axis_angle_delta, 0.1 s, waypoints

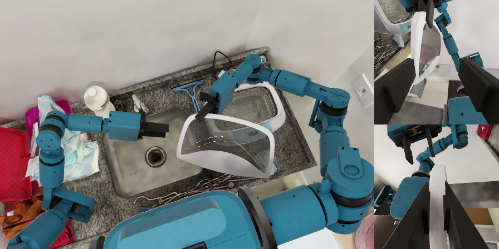R 340 -164 329, -52 84 14, -17 5 -98, 10. L 321 -40 378, -34 -92 -22, -7 -20 98, 50. Camera 58 -28 1241, 29 -9 -95, -31 -95 0

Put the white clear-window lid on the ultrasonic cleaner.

right position: 0.2 -0.2 0.1; rotation: 0.63 -0.27 -0.73 0.6; gripper: 0.0
left position: -0.4 -0.6 -1.6; rotation: -0.94 0.34 -0.01 7.6; gripper: 5.0
